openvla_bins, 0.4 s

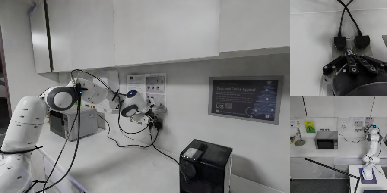R 75 179 1103, 48 58 66, -77 -8 63, 0. Camera 555, -1 -99 -13

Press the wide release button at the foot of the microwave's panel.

87 85 100 117 127 137 1
